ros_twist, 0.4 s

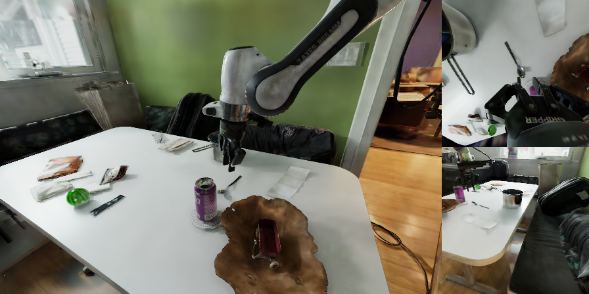R 644 214 126, 12 2 -99, -96 25 -11, 37. Camera 245 564 447, 70 -56 -43, -63 -77 -3

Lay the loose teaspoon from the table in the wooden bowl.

twist: {linear: {x: 0.029, y: -0.051, z: -0.062}, angular: {x: -0.10, y: 0.11, z: 0.57}}
gripper: {position: 0.037}
